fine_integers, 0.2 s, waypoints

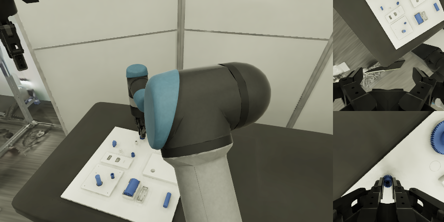R 576 221 46, 0 0 -100, -77 -63 0, 14. L 327 440 465, -1 0 -100, -65 -76 0, 85. Camera -123 -12 700, 79 14 -60, 18 -98 0
57555,22096,4570,28399,-13420,-23,1426,32688,44006,46451,-29461,10885,152,8489

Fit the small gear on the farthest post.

57554,22096,4296,28391,-13411,-38,0,32679,44022,46429,-29458,10885,154,8491
